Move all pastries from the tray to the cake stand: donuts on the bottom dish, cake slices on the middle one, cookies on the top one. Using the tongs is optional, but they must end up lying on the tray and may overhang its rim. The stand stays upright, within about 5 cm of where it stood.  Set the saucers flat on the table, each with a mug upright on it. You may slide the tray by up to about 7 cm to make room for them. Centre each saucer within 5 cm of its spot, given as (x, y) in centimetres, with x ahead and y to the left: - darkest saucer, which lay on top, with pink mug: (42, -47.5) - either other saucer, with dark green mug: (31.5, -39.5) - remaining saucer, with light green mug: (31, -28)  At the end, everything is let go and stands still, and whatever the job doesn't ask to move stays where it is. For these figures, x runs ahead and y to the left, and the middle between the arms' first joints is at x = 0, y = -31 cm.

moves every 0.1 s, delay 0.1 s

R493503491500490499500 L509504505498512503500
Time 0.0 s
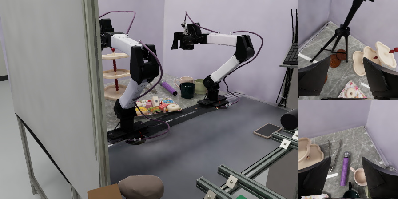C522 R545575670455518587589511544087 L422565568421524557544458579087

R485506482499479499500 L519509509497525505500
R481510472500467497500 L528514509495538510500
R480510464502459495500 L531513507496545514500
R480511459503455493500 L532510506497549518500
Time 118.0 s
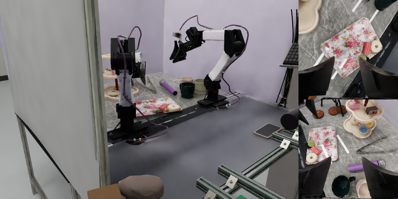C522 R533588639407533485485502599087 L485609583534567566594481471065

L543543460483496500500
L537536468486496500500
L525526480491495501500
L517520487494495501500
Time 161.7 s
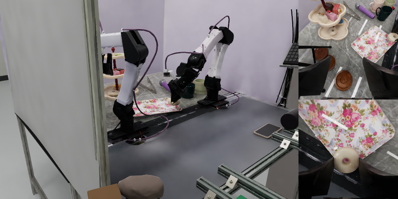C522 R531632578434571522535504593064 L442588566538533587592501460085

R496487500499501503500
R496488500499501503500
R496490500500501503500
R498495501
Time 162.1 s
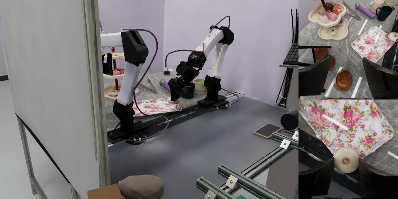C522 R531630577433571521535505593064 L442588566538533587592501460085

R499499503
R500501503
R499501503
R499501502
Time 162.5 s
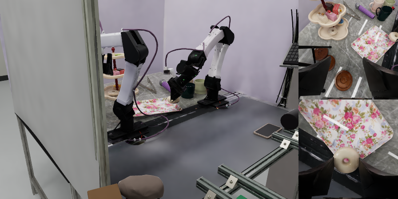C522 R531629577432570522535505593064 L442588566538533587592501460085

hold
hold
hold
hold
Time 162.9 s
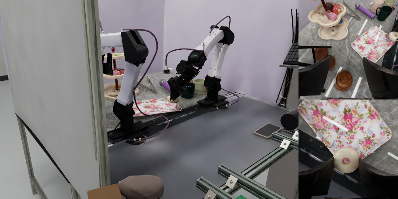C522 R530629578432570523536505593064 L442588566538533587592501460085

R501502500
hold
R482498509501502505500
R464495517503503511500
R441491535506507518500
R428489548510509523500
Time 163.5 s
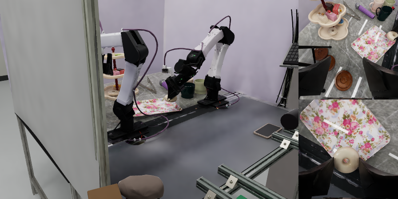C522 R525628581430566526539506592064 L442588566538533587592501460085

R424488556513510525500
R422485558514511526500
R423483558515511526500
R424481558515511526500
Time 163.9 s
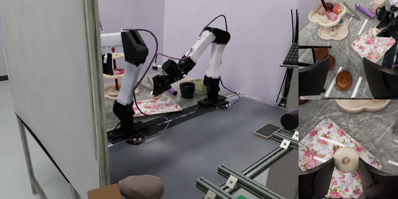C522 R505629600425549544552503585064 L442588566538533587592501460085

R427483558514511524500
R427481556514510524500
R431479547511507520500
R439482541508504516500
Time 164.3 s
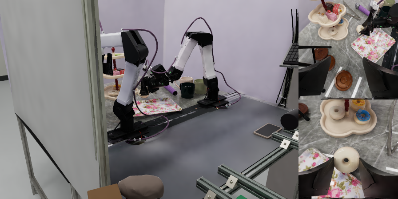C522 R490634617427535559562498578064 L442588566538533587592501460085

R448483533505501512500
R452485528503498509500
R454491525502496507500
R454495522501493505500
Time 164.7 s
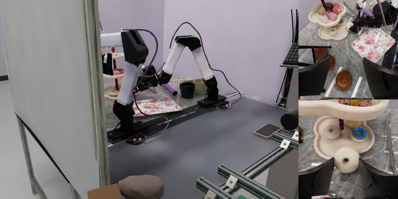C522 R474633632430523568570499572064 L442588566538533587592501460085

R458499518501493504500
R462502515500492503500
R470504507500492503500
R477506501500492503500
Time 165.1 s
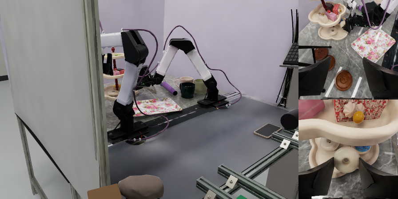C522 R464635640430522568570500571063 L442588566538533587592501460085

R483507498500493503500
R485505496500493503500
R486502496500493503500
R487498496500494503500
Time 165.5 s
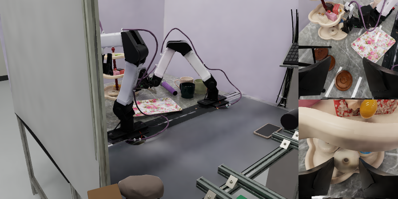C522 R462639641430522568569500572063 L442588566538533587592501460085

R488496496500494503500
R489496496500494503500
R489496496500494503518
R489496496500494502518
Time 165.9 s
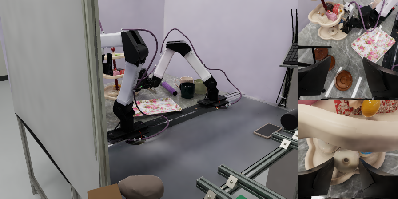C522 R461639641429521567569500572065 L442588566538533587592501460085

R490496496500494502515
R493495497500496502500
R495495498500498502500
R498496499
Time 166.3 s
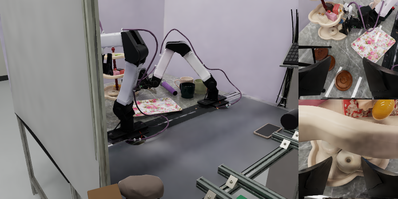C522 R459639640426521564565501576080 L442588566538533587592501460085

R499497500
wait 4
R503491499
R505484498
R514479490
R523474482
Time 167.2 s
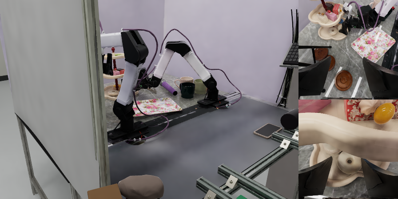C522 R459638640425520563565502576080 L442588566538533587592501460085

R534474475
R540479467
R547491465499502497500
R552500468498503494500
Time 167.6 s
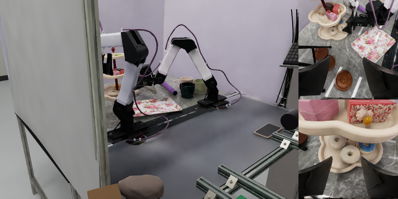C522 R466631633424519562563501577080 L442588566538533587592501460085

R563505493491508486500
R572507517484512479500
R575504542477516475500
R577506557473517473500
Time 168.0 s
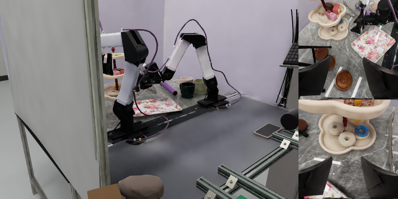C522 R480629630428530563566501575080 L442588566538533587592501460085

R569517560469517471505
R558522555466515471505
R539523551466515473505
R529525549466515474500
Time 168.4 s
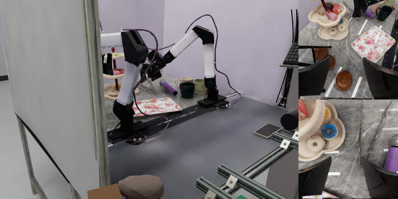C522 R495625654450557565581504559085 L442588566538533587592501460085

R520532541469512476500
R517535532472510478500
R516528518478507484500
R511519510483505488500
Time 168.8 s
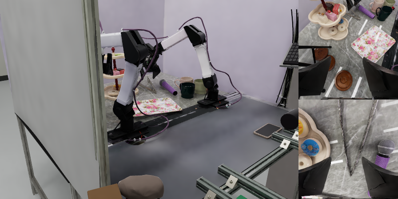C522 R496629674469577555589504545086 L442588566538533587592501460085

R511513498488503492500
R511509492491502494500
R512509489493502495500
R511508489494502495500
